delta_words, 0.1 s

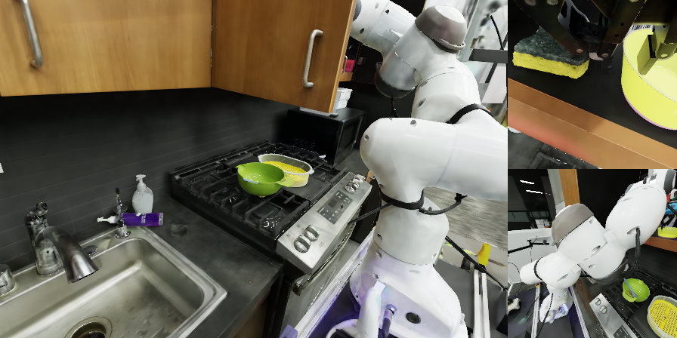R -81 -1 952, -34 89 31, 30 -21 93, 32. Camera 727, 4 41 91, 100 -9 0

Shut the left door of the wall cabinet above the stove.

R right 2 up 3 near 2 tipaway 0 open 4
